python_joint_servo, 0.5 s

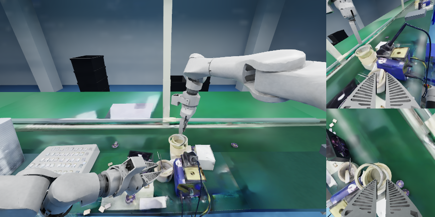R joints 28 -12 -106 -51 49 -66 56, 492 -84 195, 7 11 -99, 84 -54 0, 23. L joints -50 88 174 -146 -33 9 20, 259 53 163, 60 -61 -52, -80 -51 -33, 24. Base. Camera -123 27 652, 89 0 -46, 0 -100 0
right.servo_j([0.489, -0.206, -1.850, -0.888, 0.858, -1.146, 0.985])
right.gripper.move(0.023)
left.servo_j([-0.866, 1.541, 3.031, -2.546, -0.571, 0.157, 0.342])
left.gripper.move(0.024)
base.move(0.000, 0.000, 0.000)

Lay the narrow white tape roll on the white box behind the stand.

right.servo_j([0.479, -0.180, -1.855, -0.842, 0.857, -1.125, 0.987])
left.servo_j([-0.866, 1.537, 3.027, -2.544, -0.573, 0.154, 0.342])
left.gripper.move(0.025)
